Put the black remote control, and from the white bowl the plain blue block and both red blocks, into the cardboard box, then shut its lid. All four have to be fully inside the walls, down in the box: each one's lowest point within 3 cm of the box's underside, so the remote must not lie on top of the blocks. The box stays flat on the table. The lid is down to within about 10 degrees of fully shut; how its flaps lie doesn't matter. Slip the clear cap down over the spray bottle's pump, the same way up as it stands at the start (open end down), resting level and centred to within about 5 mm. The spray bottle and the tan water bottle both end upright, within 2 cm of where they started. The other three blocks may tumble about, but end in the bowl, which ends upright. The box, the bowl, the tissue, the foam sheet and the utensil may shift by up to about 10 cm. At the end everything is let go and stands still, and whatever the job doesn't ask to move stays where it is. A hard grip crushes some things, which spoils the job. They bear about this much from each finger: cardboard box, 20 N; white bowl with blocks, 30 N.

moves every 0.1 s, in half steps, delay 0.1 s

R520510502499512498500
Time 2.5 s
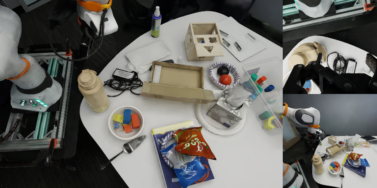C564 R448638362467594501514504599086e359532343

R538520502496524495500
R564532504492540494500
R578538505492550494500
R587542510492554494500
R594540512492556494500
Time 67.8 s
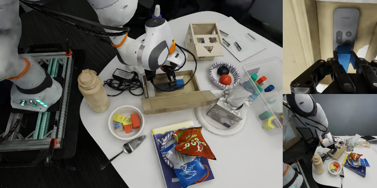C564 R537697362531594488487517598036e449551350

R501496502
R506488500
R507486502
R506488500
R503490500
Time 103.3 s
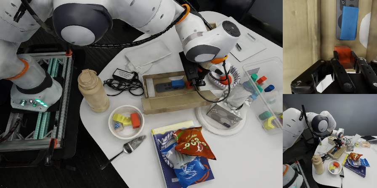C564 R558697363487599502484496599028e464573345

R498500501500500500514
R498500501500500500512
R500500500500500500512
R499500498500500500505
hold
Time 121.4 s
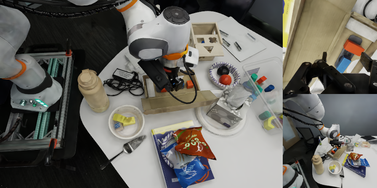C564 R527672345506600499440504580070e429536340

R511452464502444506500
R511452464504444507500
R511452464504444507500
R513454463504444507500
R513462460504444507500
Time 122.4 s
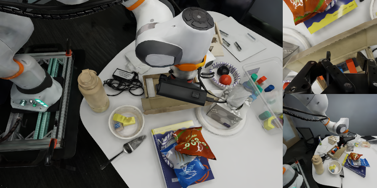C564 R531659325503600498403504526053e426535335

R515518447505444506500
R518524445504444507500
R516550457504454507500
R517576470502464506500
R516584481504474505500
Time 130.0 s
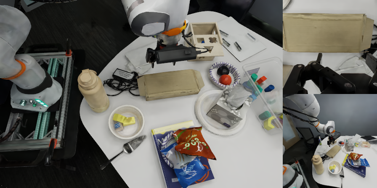C564 R521668366500600500401500485087e426535343

R503502500
R503502500
R503502500
R503502500
R503502500
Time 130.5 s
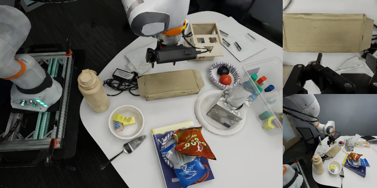C564 R521668366500600500401500485087e426535343

R503502500
R503502500
R503502500
R503502500
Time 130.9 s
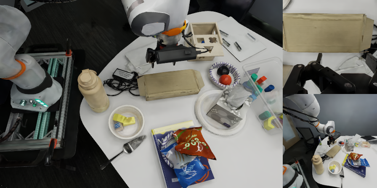C564 R521668366500600500401500485087e426535343

R503502500
R503502500
R506500500
R506500500
done
